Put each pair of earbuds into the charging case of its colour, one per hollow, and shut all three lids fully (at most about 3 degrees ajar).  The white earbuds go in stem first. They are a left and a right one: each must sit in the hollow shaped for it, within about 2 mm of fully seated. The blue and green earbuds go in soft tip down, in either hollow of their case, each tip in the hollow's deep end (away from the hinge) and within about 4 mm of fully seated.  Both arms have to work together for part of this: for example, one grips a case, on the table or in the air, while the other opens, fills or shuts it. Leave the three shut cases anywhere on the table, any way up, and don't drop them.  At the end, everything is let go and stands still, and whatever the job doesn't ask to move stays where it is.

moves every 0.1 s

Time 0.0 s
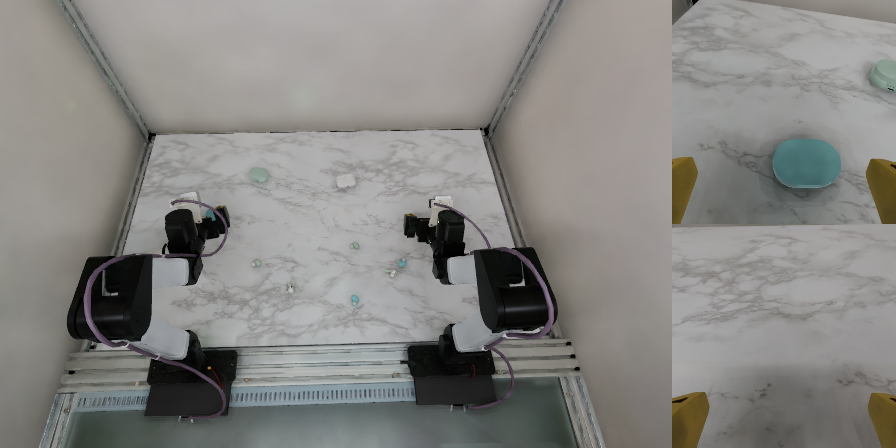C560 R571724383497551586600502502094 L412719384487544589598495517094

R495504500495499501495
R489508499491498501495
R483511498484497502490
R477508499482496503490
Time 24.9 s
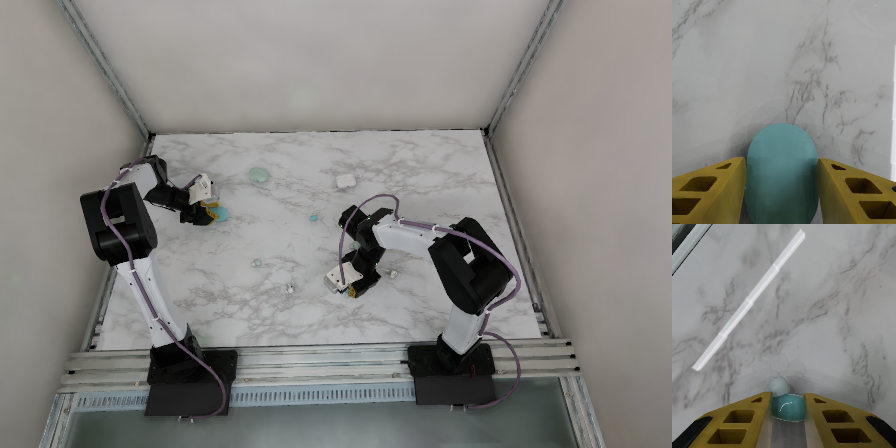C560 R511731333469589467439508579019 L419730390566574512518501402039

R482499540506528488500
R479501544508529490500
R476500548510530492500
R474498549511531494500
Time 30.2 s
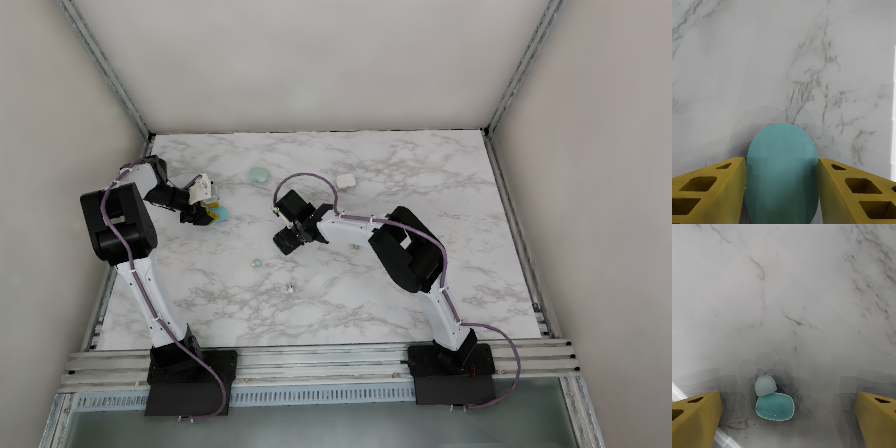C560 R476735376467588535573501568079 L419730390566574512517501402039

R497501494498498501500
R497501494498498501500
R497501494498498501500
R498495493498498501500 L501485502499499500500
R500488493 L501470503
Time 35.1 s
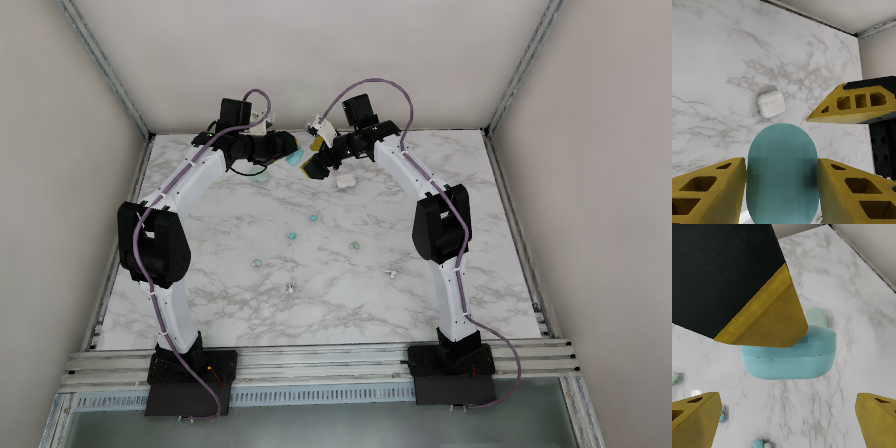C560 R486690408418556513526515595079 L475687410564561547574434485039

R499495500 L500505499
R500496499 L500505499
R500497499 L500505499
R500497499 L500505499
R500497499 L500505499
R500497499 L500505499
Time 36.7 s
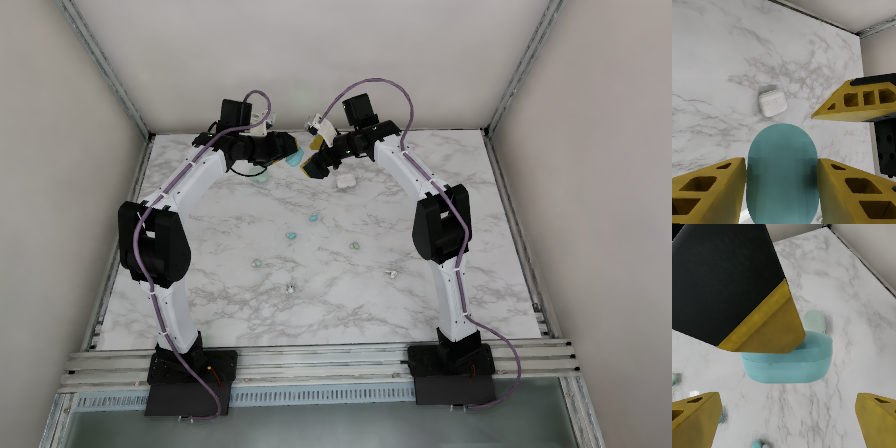C560 R486689408418555514526514596079 L475688410563561547574434486039

R501498500
R501498500
hold
hold
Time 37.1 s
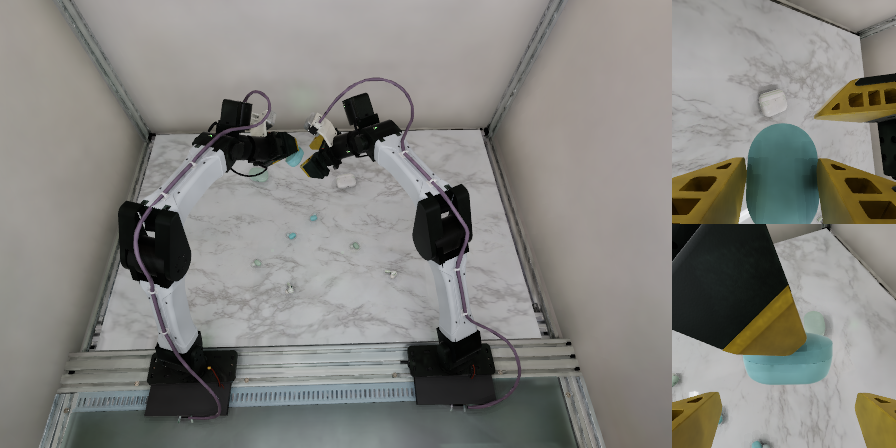C560 R486689408418555514526514596079 L475688410563561547574434486039

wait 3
R495503501500499500500
R490505502500498501500
R487508503
R485513504
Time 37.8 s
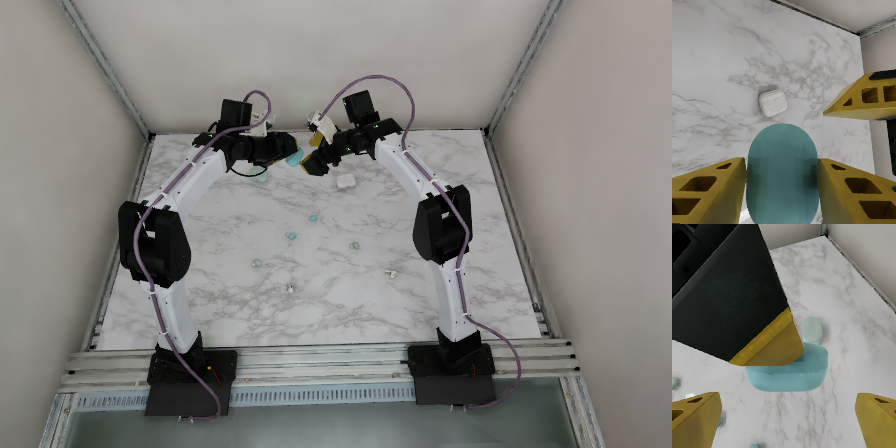C560 R486686409417554515525512596079 L475688410563561547574434486039

R484519503
R485521504
R486525506
R487528507497500499500
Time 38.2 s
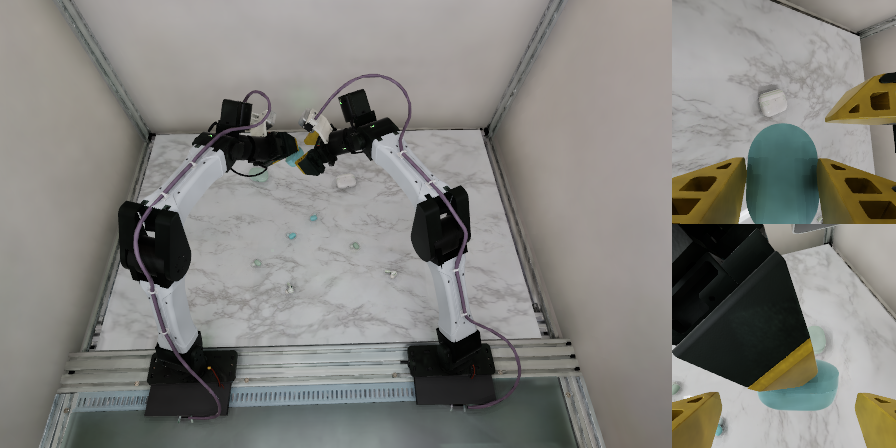C560 R483684408416552515523510597079 L475688410563561547574434486039

R486532508496500499500
R486534508495501499500
R488533508495501499500
R491531507495501498500
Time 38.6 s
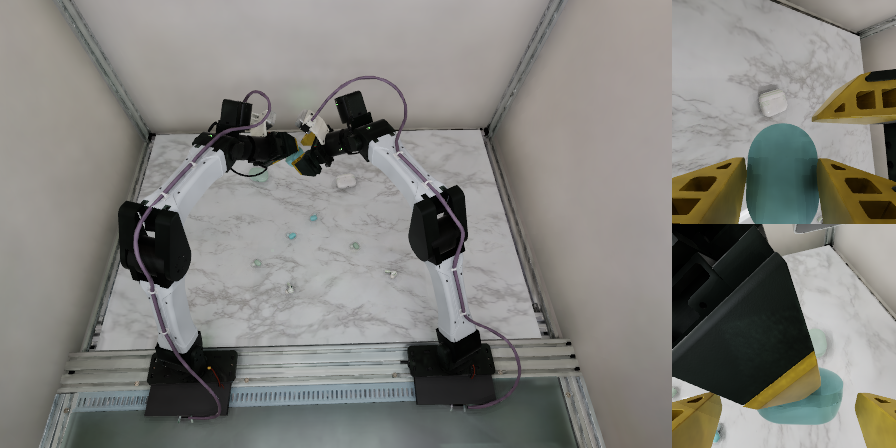C560 R481685408416552515523510597079 L475688410563561547574434486039

R493529507496501498500
R493529506495501498500
R493530506495500498500
R493530506495500499500
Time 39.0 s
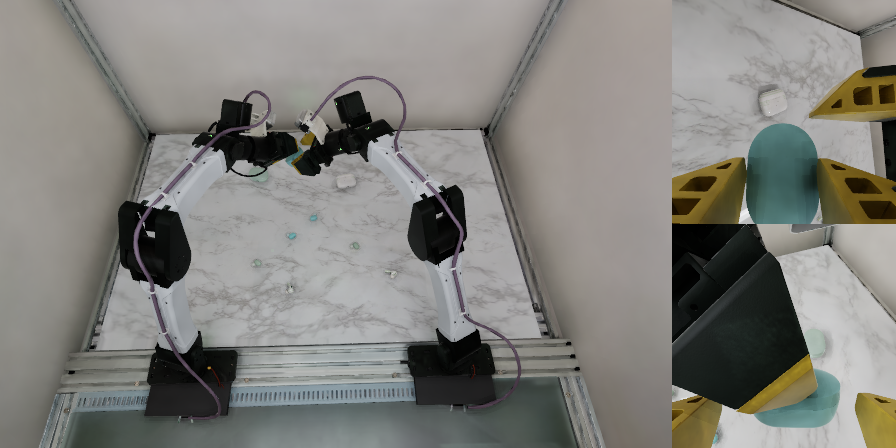C560 R481686409416552515524509597079 L475688410563562547574434486039

R494527504495500499500
R496520502496500499500
R498509500
hold
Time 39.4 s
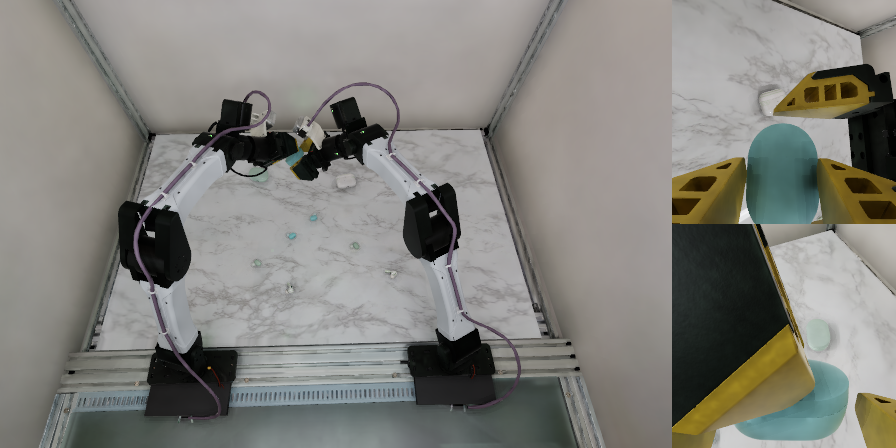C560 R479693410417554513524513596079 L475688410563562547574434486039

hold
hold
hold
hold
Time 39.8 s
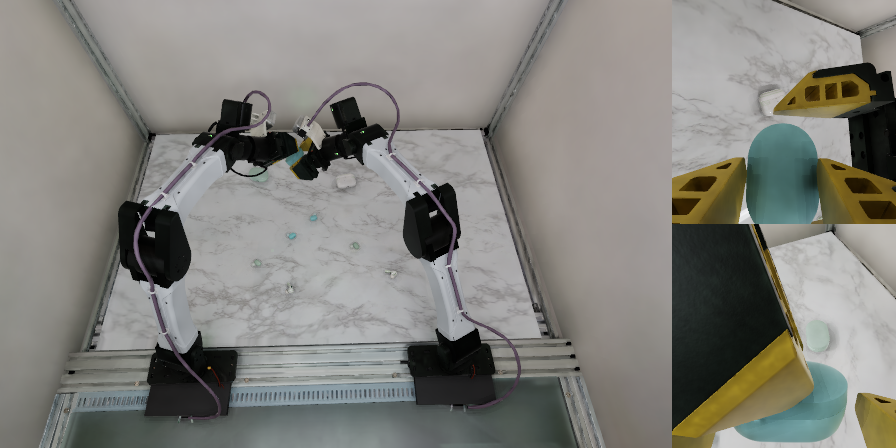C560 R479692410417554513524513596079 L475688410563562547574434486039

R501501499500500500489
R502501498500500500489
R502501498500500500493
R502502497
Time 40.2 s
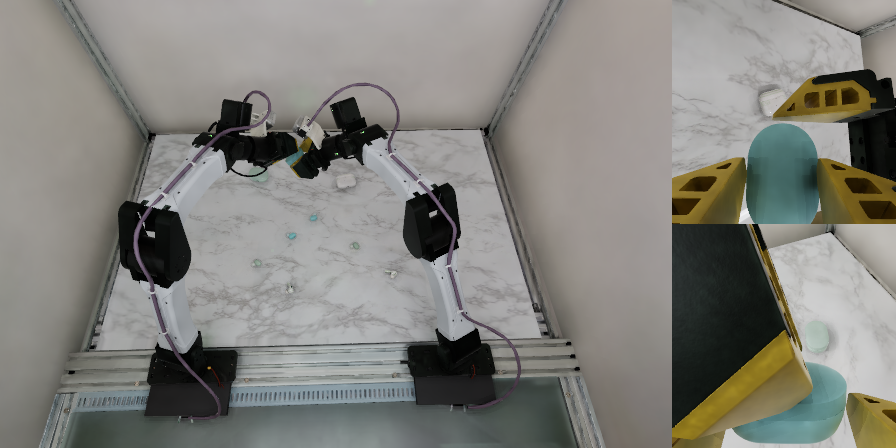C560 R479693410417553514524513596069 L475688410563562547574434486039

R502501497
R502500497
R502499497
R502499497
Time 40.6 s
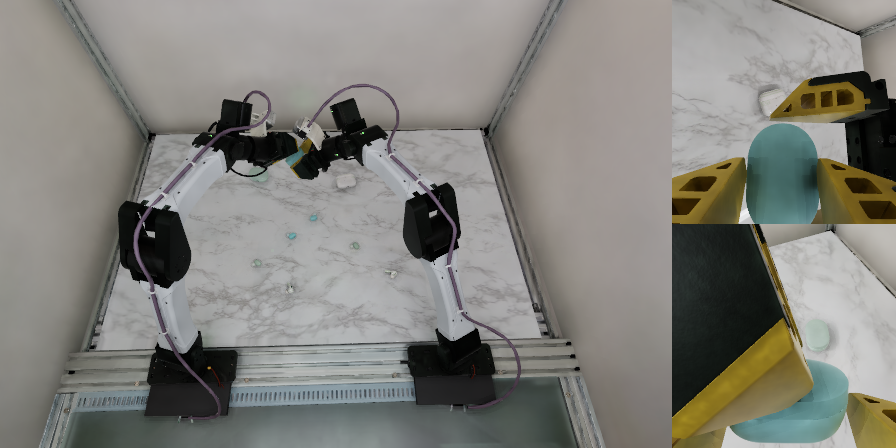C560 R479694410417554513524513596069 L475688410563562547574434486039

R502498497
R501495498
R501493499
R501492499
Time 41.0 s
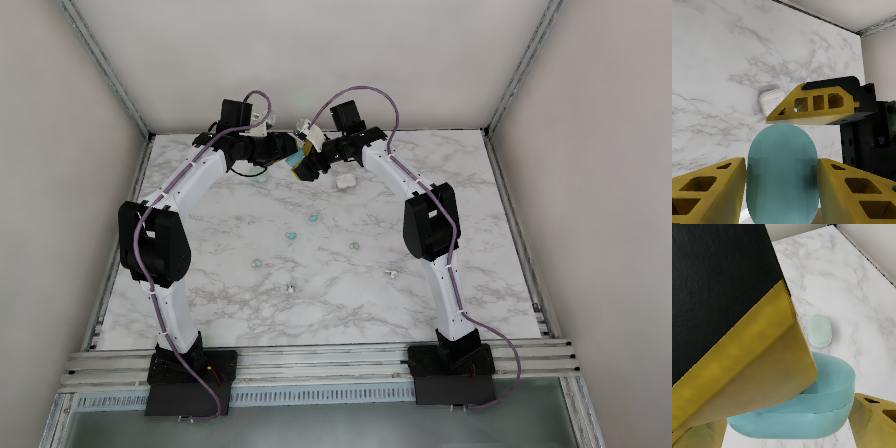C560 R479695409417554513524514596069 L475688410563562547574434486039

R501492499
R501492499
R501491500
R500491500
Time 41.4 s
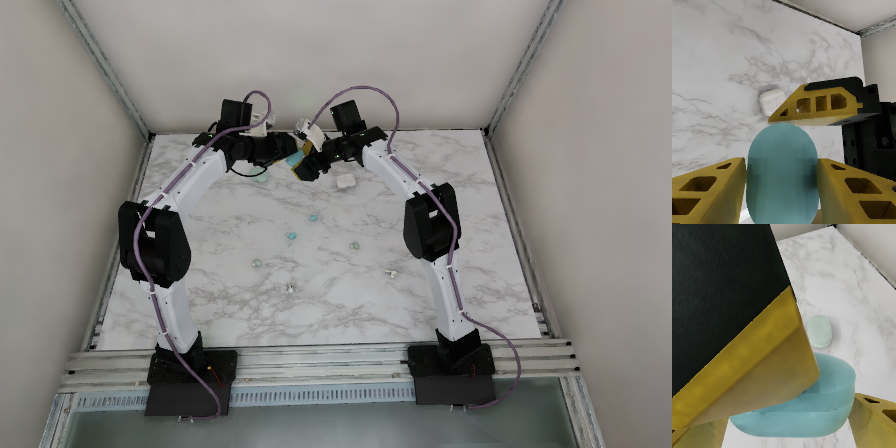C560 R479694409417554513524514596069 L475688410563562547574434486039

R500494500
R500497500
hold
hold
hold
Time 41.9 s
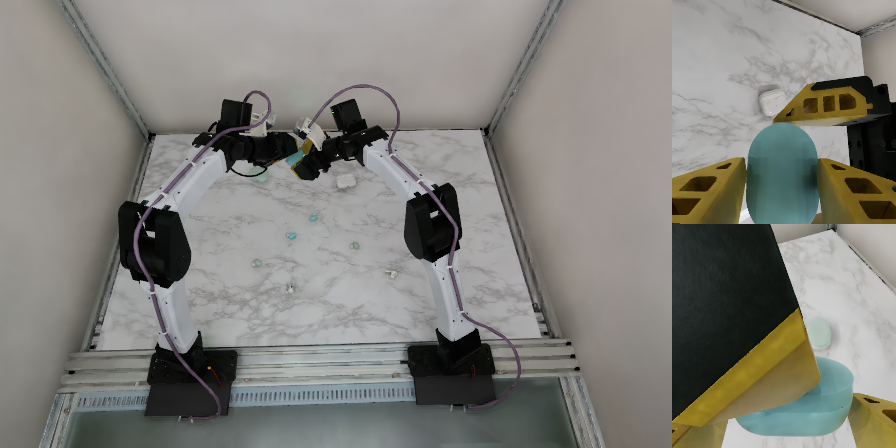C560 R479693409417554513524513596069 L475688410563562547574434486039

R500499501500500500460
R500500501500500500460
R500499500500500500460
R500499500500500500460
